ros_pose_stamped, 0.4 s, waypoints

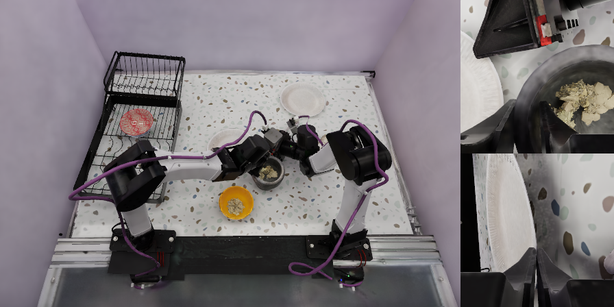R 336 -57 30, 50 78 -37, 3 -44 -90, 3. L 257 -56 82, 59 -48 -65, -63 -77 -1, 19. Camera -195 32 942, 49 1 -87, 4 -100 1
right_pose: {position: {x: 0.3358, y: -0.0573, z: 0.0304}, orientation: {x: -0.818, y: 0.125, z: -0.229, w: 0.512}}
right_gripper: {position: 0.0029}
left_pose: {position: {x: 0.2569, y: -0.0560, z: 0.0824}, orientation: {x: 0.854, y: -0.307, z: 0.397, w: 0.140}}
left_gripper: {position: 0.0191}

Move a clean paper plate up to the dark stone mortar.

right_pose: {position: {x: 0.3358, y: -0.0573, z: 0.0303}, orientation: {x: -0.818, y: 0.125, z: -0.229, w: 0.512}}
right_gripper: {position: 0.0212}
left_pose: {position: {x: 0.2563, y: -0.0582, z: 0.0821}, orientation: {x: 0.854, y: -0.308, z: 0.395, w: 0.140}}
left_gripper: {position: 0.0000}
